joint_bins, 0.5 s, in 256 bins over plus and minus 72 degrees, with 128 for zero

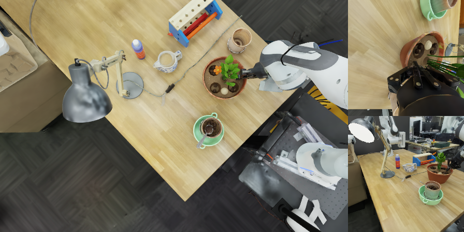R joints 13 20 -25 -137 86 148 -43, 513 -77 105, 38 34 -86, 63 58 51, 0. Camera 578 331 1051, 6 -7 -100, -77 -64 0

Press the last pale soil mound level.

137 105 132 109 136 152 108 0
